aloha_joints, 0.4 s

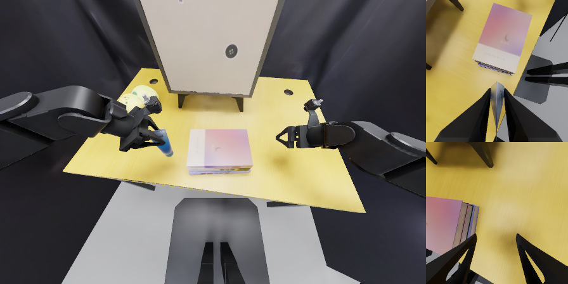R joints -26 64 50 -133 -76 -48 47, 450 -244 137, 48 27 -84, 17 -96 -21, 70. L joints 44 -66 -55 127 74 -17 -63, 406 181 198, 14 -49 -86, -95 -31 2, 24. Torso joints 88. Base. Camera 221 24 503, 50 0 -87, 0 -100 0
[0.771, -1.155, -0.965, 2.219, 1.288, -0.293, -1.102, 0.24, -0.455, 1.118, 0.879, -2.324, -1.321, -0.840, 0.816, 0.70, 0.088, 0.000, 0.000, 0.000]

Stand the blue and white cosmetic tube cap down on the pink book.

[0.842, -0.942, -0.978, 2.264, 1.280, -0.086, -1.255, 0.20, -0.455, 1.118, 0.879, -2.324, -1.321, -0.840, 0.816, 0.70, 0.088, 0.000, 0.000, 0.000]
